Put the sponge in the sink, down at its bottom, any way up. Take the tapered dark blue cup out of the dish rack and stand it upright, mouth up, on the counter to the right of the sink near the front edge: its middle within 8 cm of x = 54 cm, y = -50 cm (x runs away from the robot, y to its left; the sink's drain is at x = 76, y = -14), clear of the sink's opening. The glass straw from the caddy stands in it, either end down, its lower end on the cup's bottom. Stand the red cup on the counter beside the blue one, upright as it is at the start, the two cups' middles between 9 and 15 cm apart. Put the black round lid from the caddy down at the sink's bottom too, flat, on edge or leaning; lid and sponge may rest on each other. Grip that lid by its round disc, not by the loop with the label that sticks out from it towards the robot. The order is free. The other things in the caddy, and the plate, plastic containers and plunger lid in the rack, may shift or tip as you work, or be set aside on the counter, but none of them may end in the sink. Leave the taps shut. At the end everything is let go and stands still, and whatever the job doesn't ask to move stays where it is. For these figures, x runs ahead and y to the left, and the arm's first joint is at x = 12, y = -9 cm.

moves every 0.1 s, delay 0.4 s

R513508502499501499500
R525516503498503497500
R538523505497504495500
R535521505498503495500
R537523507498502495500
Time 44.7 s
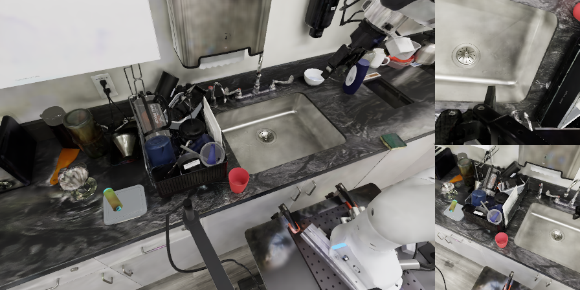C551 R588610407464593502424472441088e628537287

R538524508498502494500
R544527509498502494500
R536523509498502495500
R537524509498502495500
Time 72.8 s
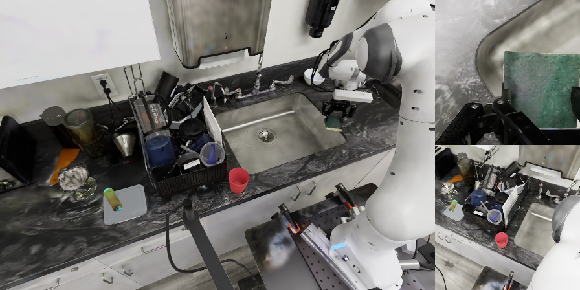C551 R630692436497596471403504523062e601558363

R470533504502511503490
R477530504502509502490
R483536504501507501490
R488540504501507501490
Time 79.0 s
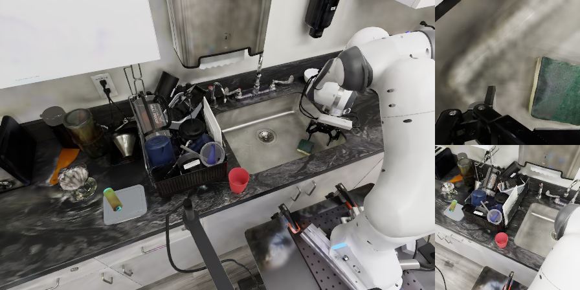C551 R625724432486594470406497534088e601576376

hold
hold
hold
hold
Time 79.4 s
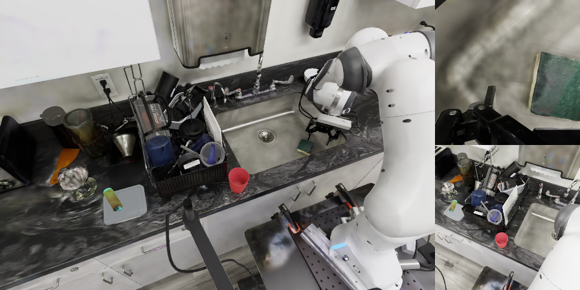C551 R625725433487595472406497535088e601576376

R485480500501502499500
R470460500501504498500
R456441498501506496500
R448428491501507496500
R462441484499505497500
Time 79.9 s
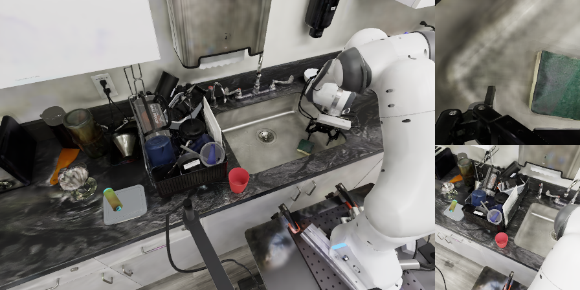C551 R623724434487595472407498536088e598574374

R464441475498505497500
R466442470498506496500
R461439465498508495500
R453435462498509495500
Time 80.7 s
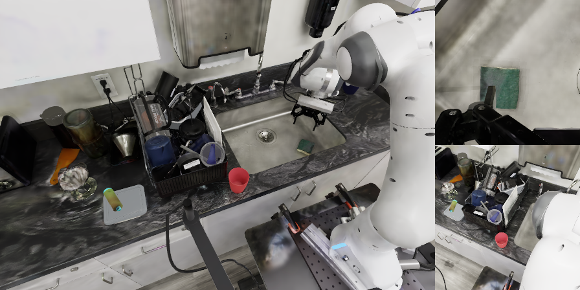C551 R597697436491597479413503549088e590557358

R451445452499510494500
R448443451499510494500
R449444450499510494500
R452445450499511494500
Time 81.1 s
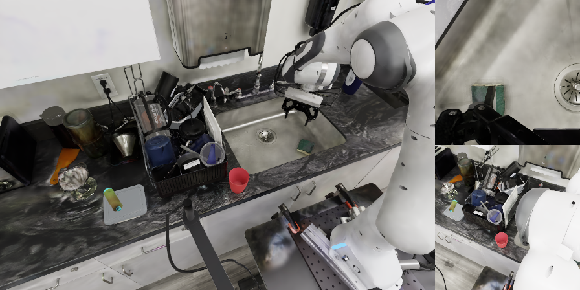C551 R581682429495598481418507557088e590547344

R454446452500511493500
R455447453500511493500
R455448454500510492500
R455449456500510492500
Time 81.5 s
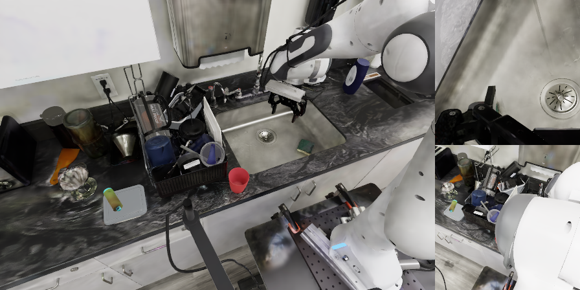C551 R564668421498599483425509566088e593541333

R455449460500510491500
R461456466500509491500
R467463472500508491500
R473471476500507491500
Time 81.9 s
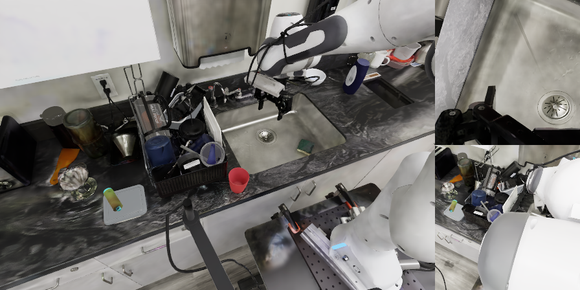C551 R544652408501599485435512575088e599537324

R484479483500505492500
R483483483500504492500
R480485483500504492500
R475485480501504492500
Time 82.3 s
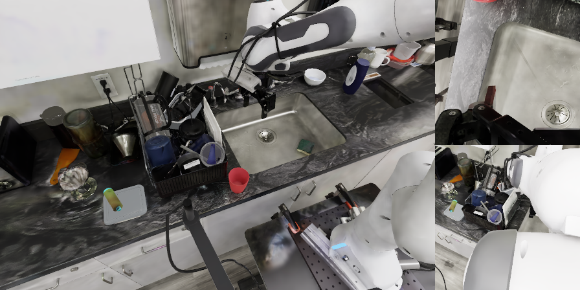C551 R531642400503599485442514581088e599536321

R479488484501503492500
R477491483501503492500
R476493483500504492500
R473494482500504492500
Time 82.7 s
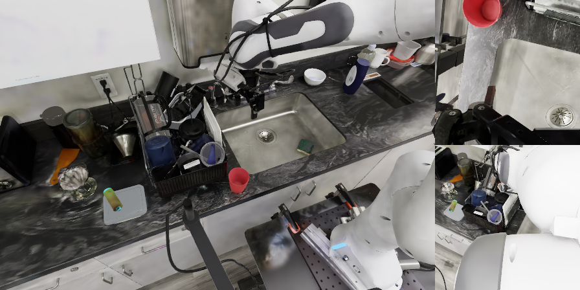C551 R522637394505599485447515584088e597536320

R477495485500503493500
R478497486500503493500
R482498488500503494500
R485498489499503494500
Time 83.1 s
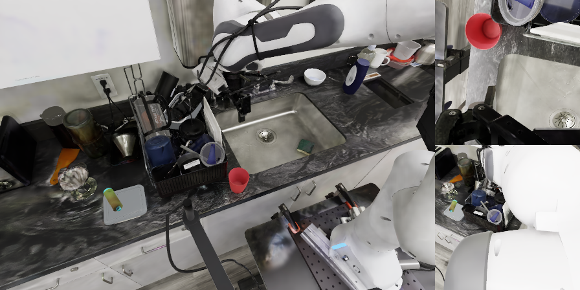C551 R512635388508599486452516586088e593537320

R488498490499502495500
R491498492499502495500
R493498493498501496500
R495497493498501496500
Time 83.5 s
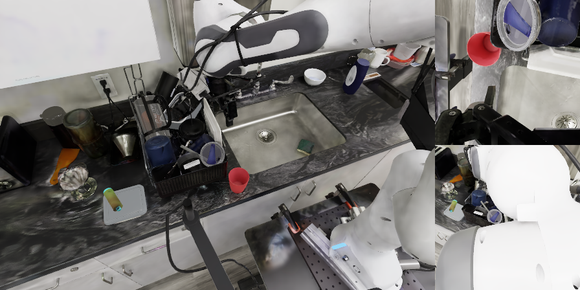C551 R503635383510599488455516588088e588538320

R496497493498501496500
R497497493498501497500
R497497493498501497500
R498497494498501497500
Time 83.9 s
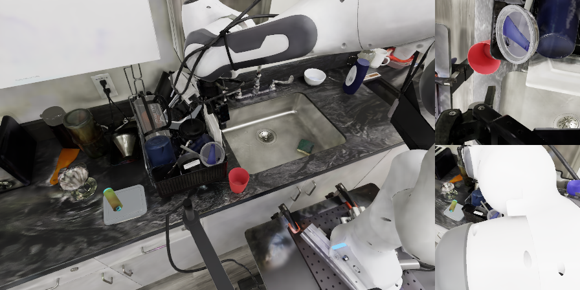C551 R500635382512599488457516589088e585539320

R501497495498500497500
R503497496498500497500
R504497496498500497500
R505497497498500497500
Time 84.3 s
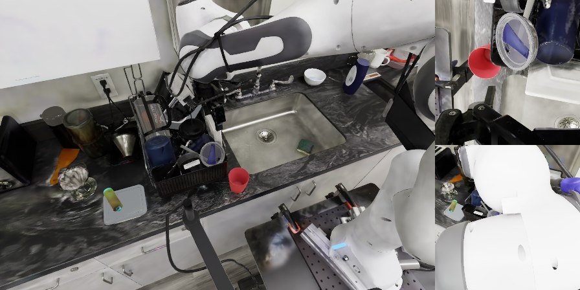C551 R497636381512599488458516589088e584540320

R505496497498500497500
R504497498
R503498499
hold
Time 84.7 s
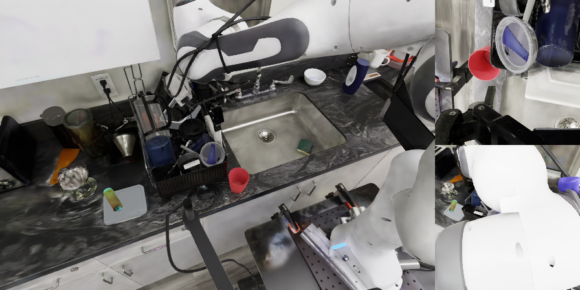C551 R497636380513598488458516589088e583540320

hold
hold
hold
hold
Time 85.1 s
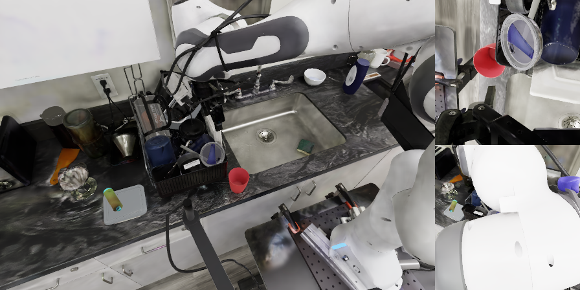C551 R498635379515598487458519589088e583540321

hold
R499515500500500501460
R498528498499499501460
R497538497499499502460
R497535498500499502466
R498532497500498503475
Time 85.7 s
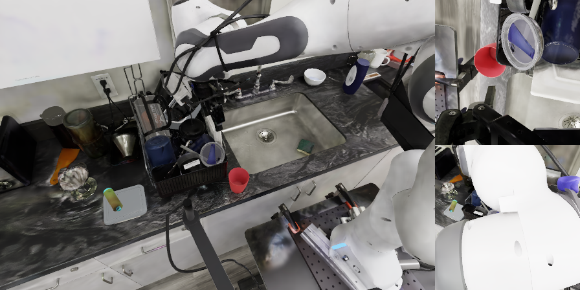C551 R498635379515598486458519589085e582541321

R498527496500498504485
R498523496500497504495
R499521496500497504500
R499519496500497504500
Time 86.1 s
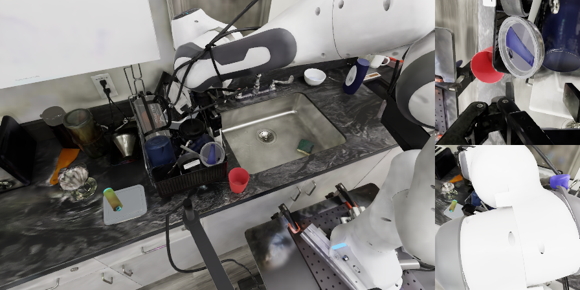C551 R497645379516598485459520589042e579542322

R499517496500497504500
R499515497500497504500
R499514497500497503500
R499514497500497503500
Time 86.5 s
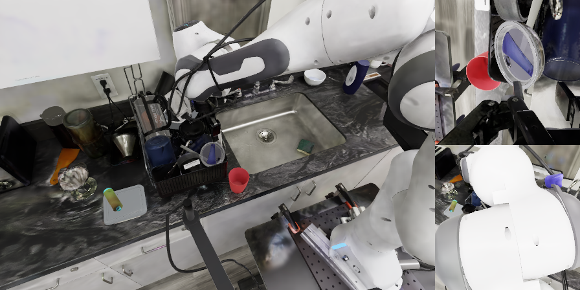C551 R497650378515598485459520589040e578543322

R499513497500497503500
R499510497500497504500
R500507497500497504500
R500505498500497504500
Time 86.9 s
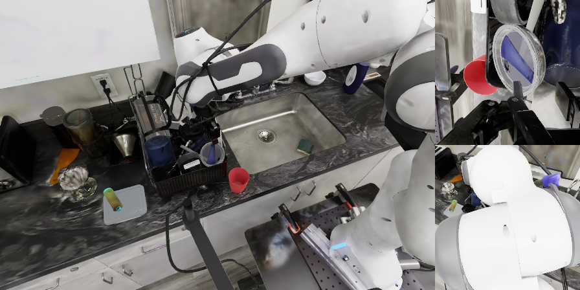C551 R497653378515598485459520589040e577543322

R500504498500497503500
R500504498500497503500
R501503498500498503500
R502501498
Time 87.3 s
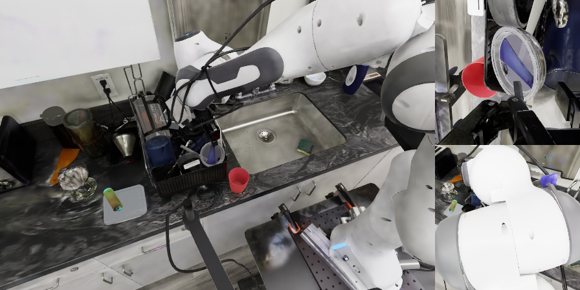C551 R496654378515598485459520589040e576544323

R502499498
R502497498
R501496498
R501498499
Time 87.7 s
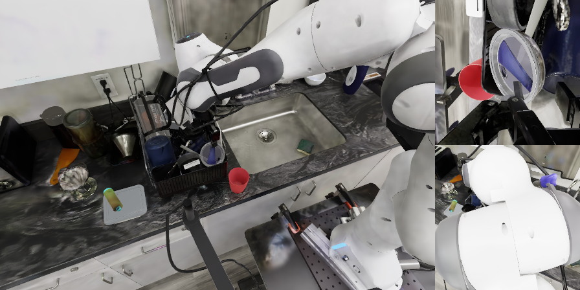C551 R496656378513598486456519588040e577543323

R500499499
hold
hold
hold
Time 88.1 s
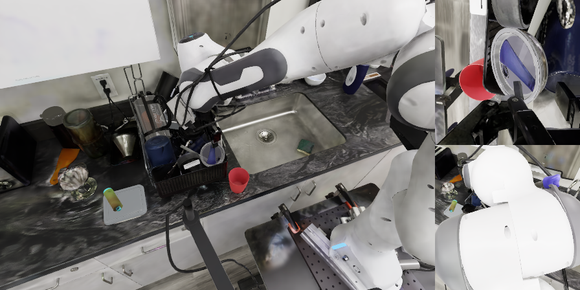C551 R496655377512598485456519588040e578543322

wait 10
R499501501501500499460
R499501501501500499460
R499500501501500500464
R499500501501500500474
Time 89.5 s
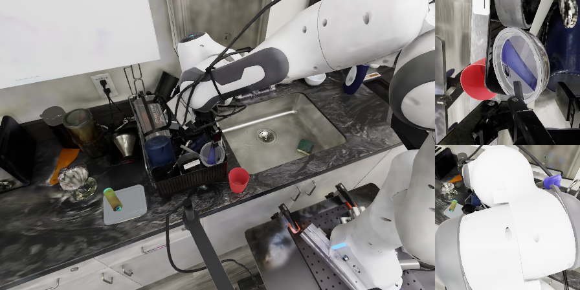C551 R497655377512598485456519588040e578543322

R499499502501500500483
R500501501500500499489
R500502501500500499492
R500502501500500499492
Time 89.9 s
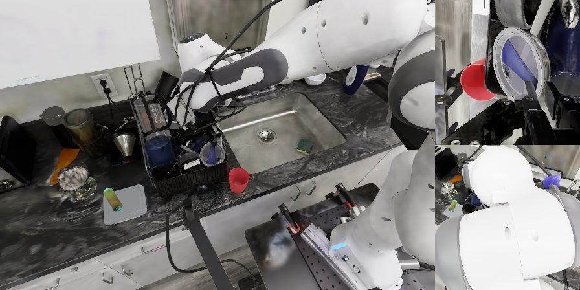C551 R496655377512598485456519588011e578543322

R500502501500500499492
R500502501
R500502501
R500502501
R500502501
R502490498
R505478494501500500492
R505461488504501504492
R506445483507501508492
R503434476510501512493
R502430470512501516493
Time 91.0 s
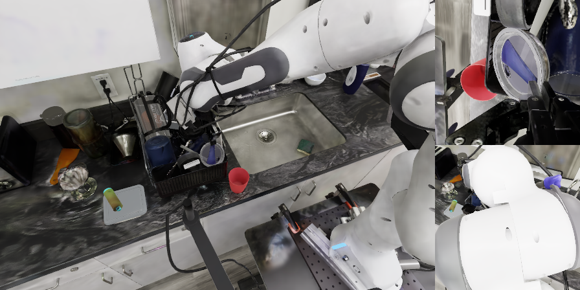C551 R496654377512598486456518588008e581541321

R491437468513502515494
R482446468512502513494
R487466476509502509494
R495483486506501505494
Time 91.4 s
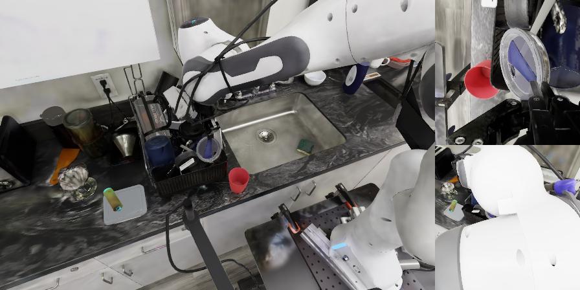C551 R493640374503600493457508590006e587538318

R504495496503500502494
R508499501
R508499501
R508498502
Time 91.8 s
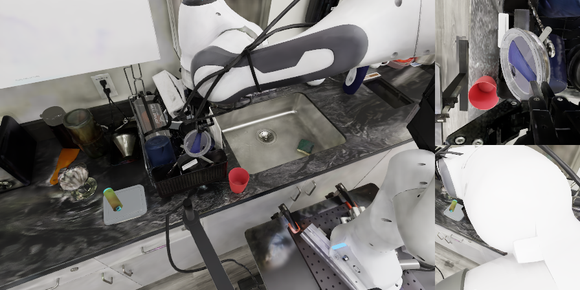C551 R487626366492600502458495591006e597535313

R507497501
R506496500
R504497499
R502498499
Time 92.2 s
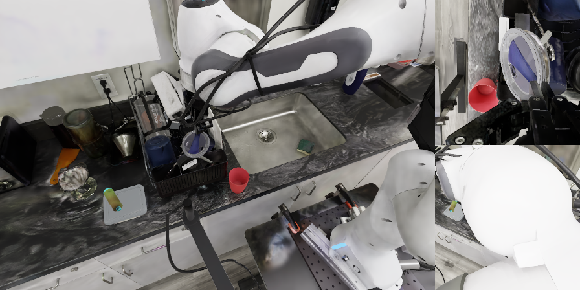C551 R487627366492600503458494591006e598535312

hold
hold
R498501500
R498501500
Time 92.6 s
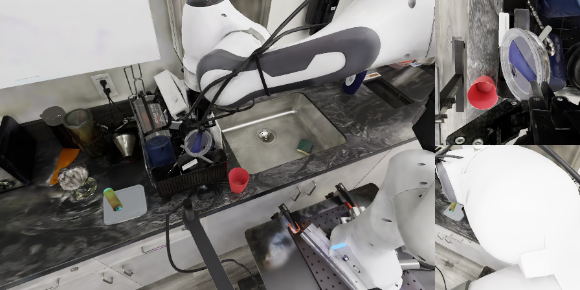C551 R489626366491600504458493591006e600535312

R498501500
R498501500
R498501500
hold
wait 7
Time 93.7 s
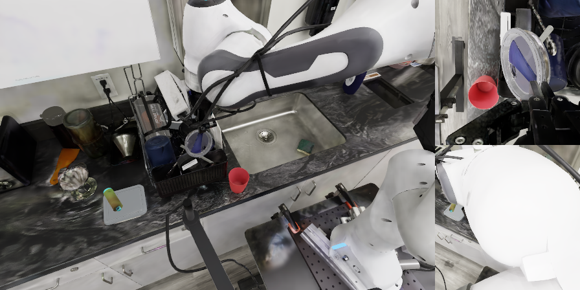C551 R489626366491600504458493590006e600535312

hold
R485499495502501502494
R471500489503501504494
R460502484504501506494
R466503485504500505494
R464506486504501505494
R463507486504501505494
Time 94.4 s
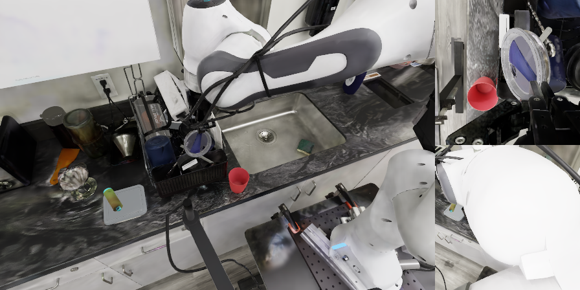C551 R486626365489599505459491591006e599535312

R458509485504501506494
R466507488503501504494
R472519491503501503494
R477528494503501503494
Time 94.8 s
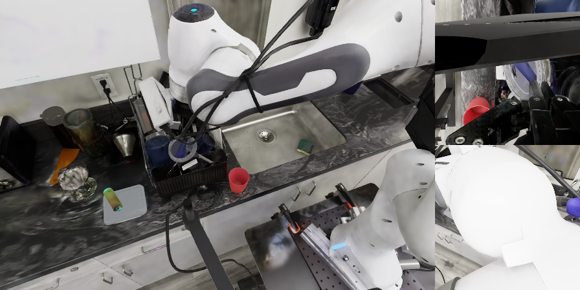C551 R475627360483598509460485590006e595536312

R478538494503501503494
R484531495
R492536496
R498539498
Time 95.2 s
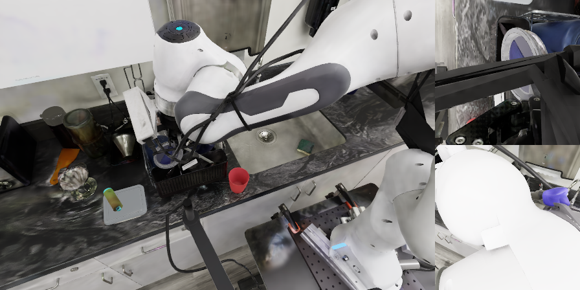C551 R465633356478597513462480590006e588537312

R502542499
R504537499
R504534499
R504528500
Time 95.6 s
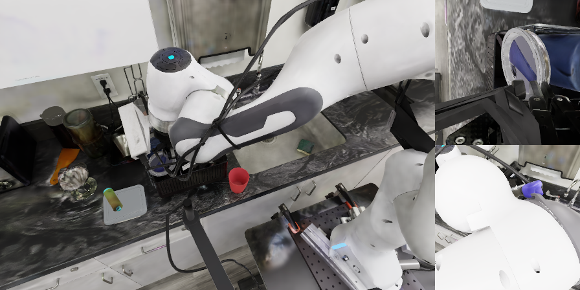C551 R461642355477596514462478590006e583539313

R503526497
R502524496
R501520497
R501516497
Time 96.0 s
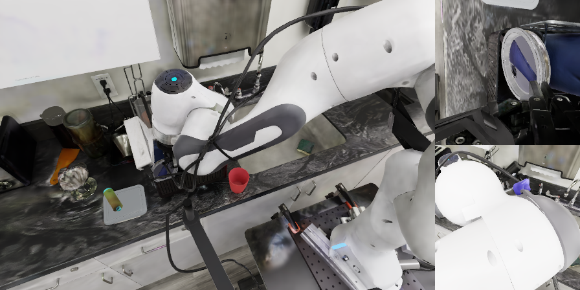C551 R461652356478596514462478590006e578541314

R502513497
R501511498
R501511499
R501512499
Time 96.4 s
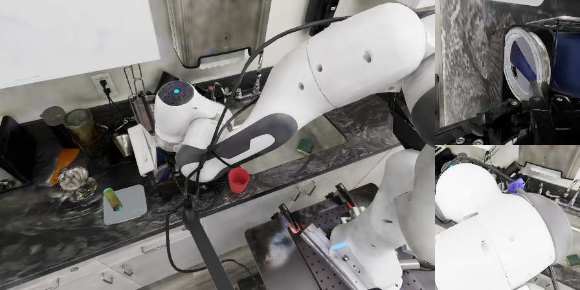C551 R462659355478597514462478590006e576542314

R501510499
R501508500
R501505500
R501503500
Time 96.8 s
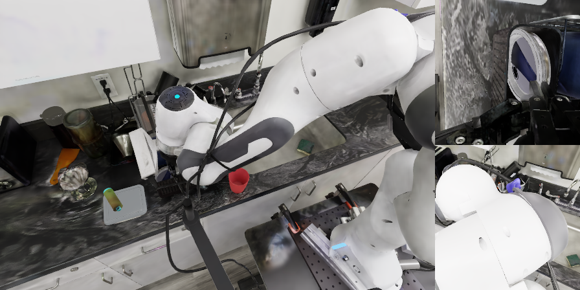C551 R462661355478597514462478590006e574543314

hold
hold
hold
hold
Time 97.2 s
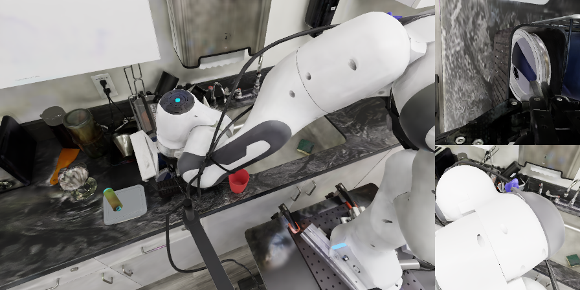C551 R462663355478597514462478590006e574544315

hold
hold
hold
R501498500
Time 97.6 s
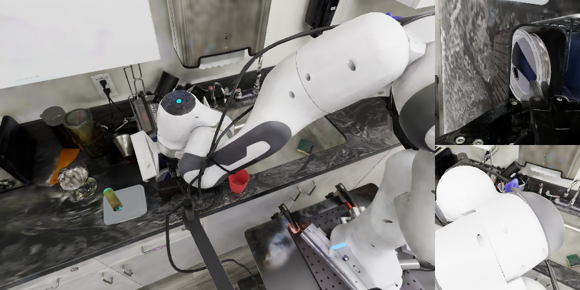C551 R462664355477596514462478590005e573544315

R501498500
R501498500
R501498500
R501498500
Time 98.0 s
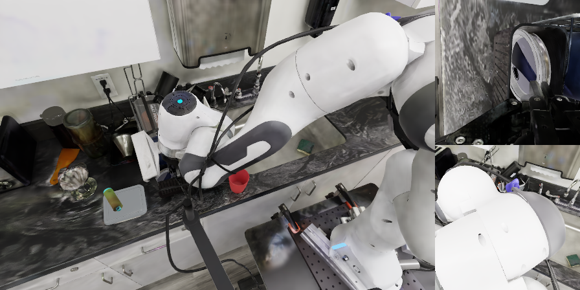C551 R462664355477596514463478590005e574544315

R501498500
R501498500
R501498500
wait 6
R501501499500499500531
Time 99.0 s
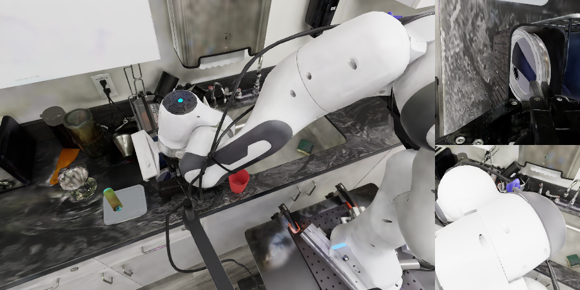C551 R462663355477596514463478590006e574543315

R501501499500499500531
R501501499500499500529
R501502500500500500519
R501502500500500500510
hold
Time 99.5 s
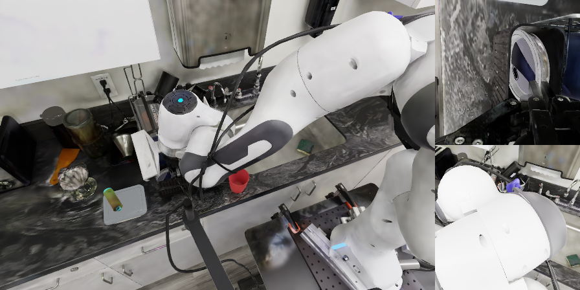C551 R462663355476596514463478590021e574543315

hold
hold
hold
hold
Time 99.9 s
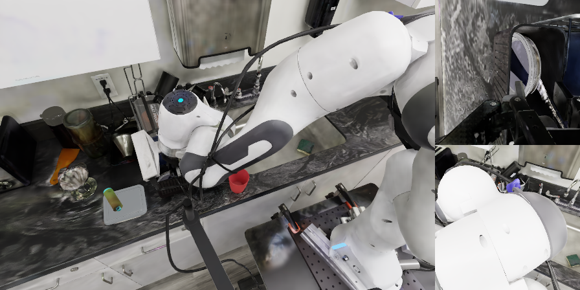C551 R462663355476596514463478590036e574543315

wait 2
R502477500496500497500
R503452500493500495500
R510432506491502491500
R513418512489502489500
R520435520491503488500
R524457525493503487500
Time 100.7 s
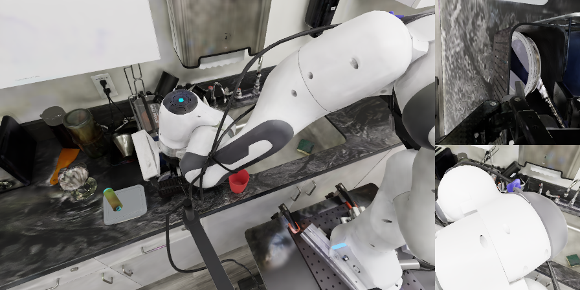C551 R463659355480597512463481591036e577542315

R527479529495504487500
R519492523496503489500
R519497525498503489500
R520498528499502488500
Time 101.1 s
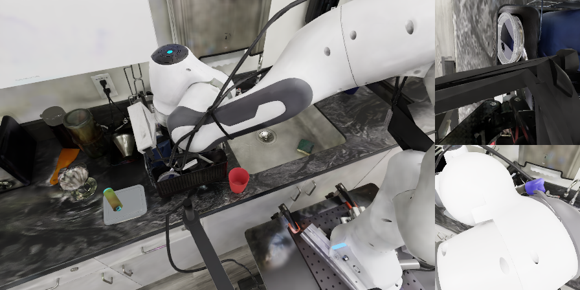C551 R470641361490599508464489593036e583540315

R523498533500503487500
R519498531500502488500
R516497529500502489500
R513497525500501490500
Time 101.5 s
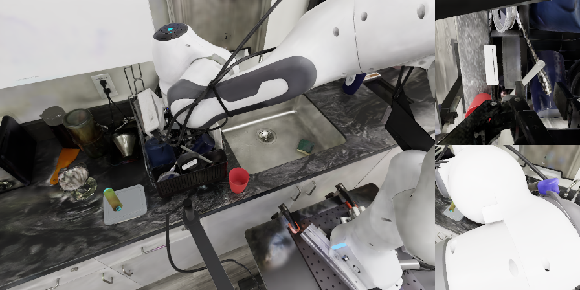C551 R480640369502600506468495595036e583539317

R510497523500501491500
R508497520500501492500
R506496518500500493500
R504496516500500494500
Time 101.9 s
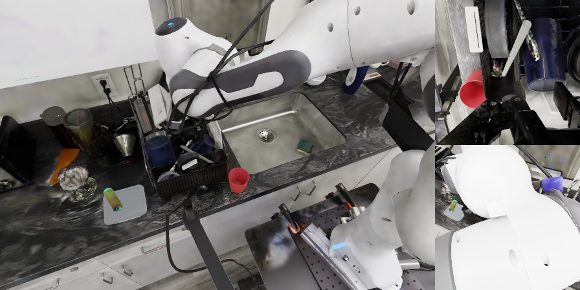C551 R487640376510599506471497596036e582540318

R502496514500500495500
R501495513500500495500
R501495512500500495500
R501495512499500495500
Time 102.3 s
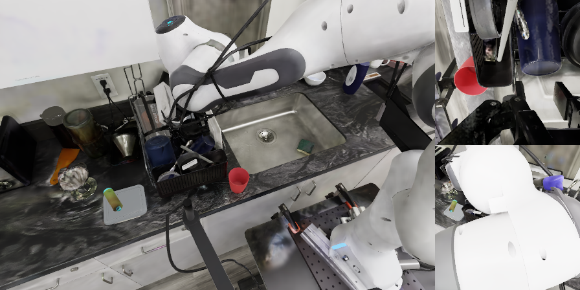C551 R491640380516599506473498596036e581541319

R500496511499499496500
R498496509499499496500
R496496508499499497500
R495495506500499497500
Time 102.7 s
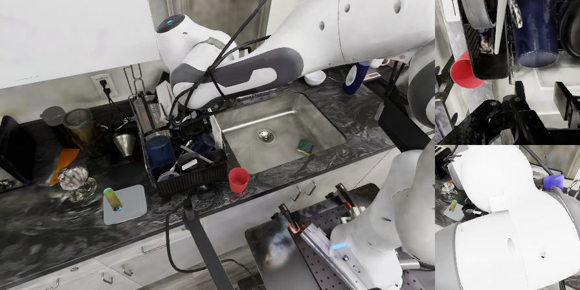C551 R493640382519598506474499596036e581541320

R495495506
R495495505
R494496505
R494496504
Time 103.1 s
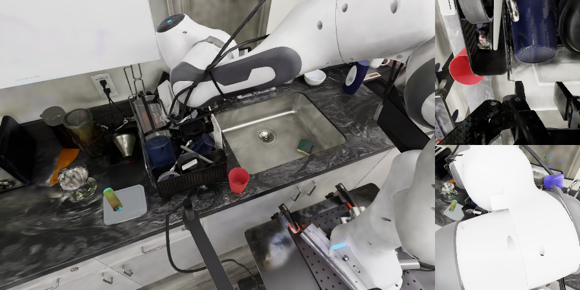C551 R494640383520598506474499597036e580541320

R496497503
R498498501
hold
hold
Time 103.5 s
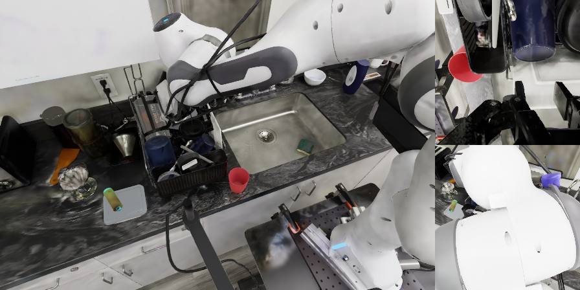C551 R493640384522597506473500596036e578542321

hold
hold
hold
hold
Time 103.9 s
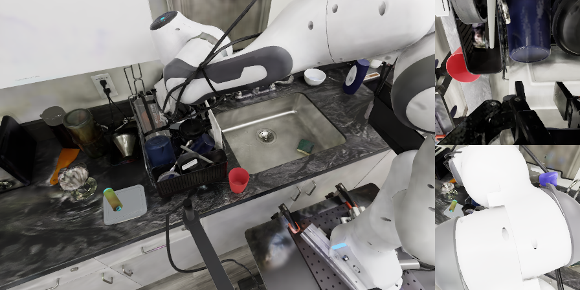C551 R492639384522597507473500596036e577543321

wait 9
R501500499499500500538
R500500499500500501538
R500501500500500501534
R500501500500500500525
R499501500500500501516
R498501501500500501506
